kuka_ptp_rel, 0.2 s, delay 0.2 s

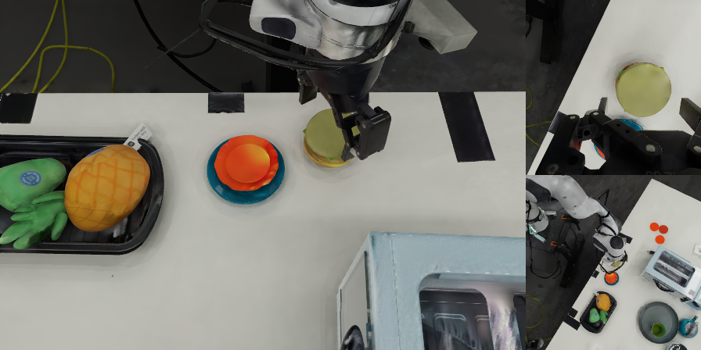R joints 1 34 -11 -116 12 149 55, 581 -112 62, -1 1 -100, 96 27 -1, 88. Camera 873 -268 564, -44 12 -89, 24 97 1

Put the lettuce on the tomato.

PTP_REL {A1 -0.06, A2 0.47, A3 0.04, A4 0.21, A5 0.16, A6 0.20, A7 -0.29}
GRIP(88.0)
